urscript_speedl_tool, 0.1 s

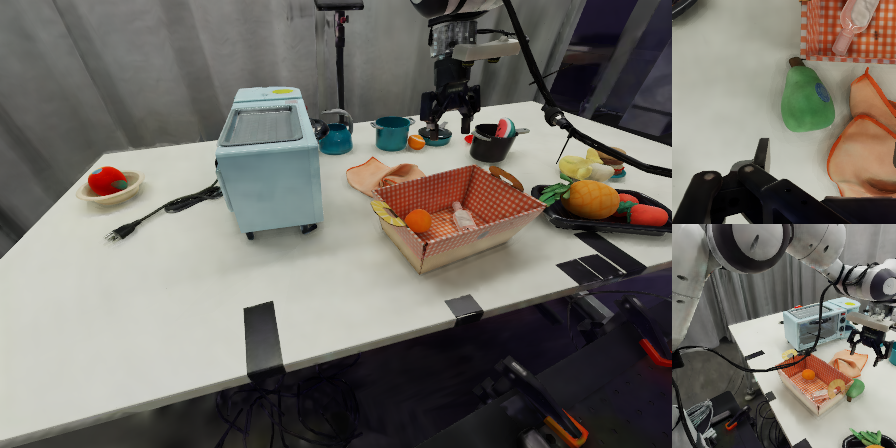R 258 254 623, 10 96 -27, -92 -2 -40, 88. Camera 393, -2 63 78, 100 4 0

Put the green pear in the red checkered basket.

speedl(in_tool([0.005, 0.000, -0.004, 0.00, 0.00, 0.00]), a=5)
rq_move(0)
